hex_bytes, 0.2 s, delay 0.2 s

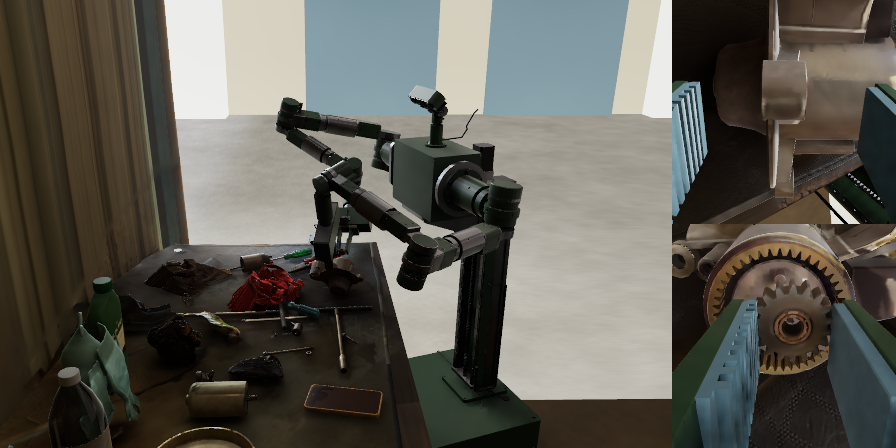R 21 721 1749, -13 53 -84, -97 11 22, 23. L -15 690 1607, 8 89 45, 15 -46 88, 50. Camera 818, 0 34 94, 100 0 0

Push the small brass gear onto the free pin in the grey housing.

8077FA821800800800FFF80080080080080080069C
